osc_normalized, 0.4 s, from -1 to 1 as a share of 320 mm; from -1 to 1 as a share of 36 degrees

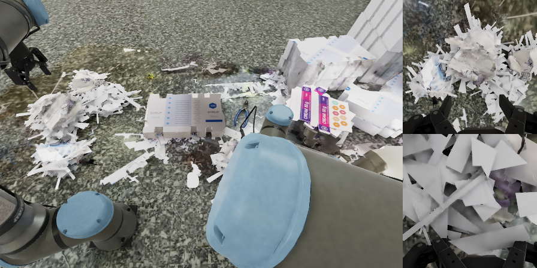R 242 -266 7, 0 0 -100, 99 15 0, 88. L 482 596 254, 0 0 -100, 99 -13 0, 88. Camera -117 -14 744, 57 -1 -82, -2 -100 0

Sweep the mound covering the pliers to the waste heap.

[-0.028, 0.067, 0.002, 0.000, -0.003, -0.086, -1.00, -0.051, 0.052, 0.023, 0.001, -0.004, -0.088, -1.00]
